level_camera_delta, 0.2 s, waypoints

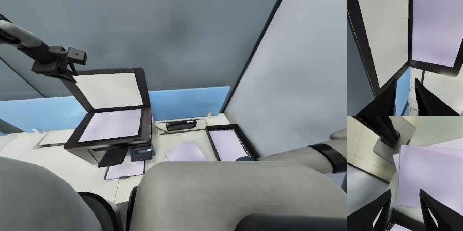R 166 564 87, -16 98 -12, -57 1 82, 49. L -404 177 383, -6 90 42, 12 43 -90, 32. Base. Camera 692, 0 72 69, 100 0 0

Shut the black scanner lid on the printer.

R500500500500500500501 L499500499500500500501 B500500500
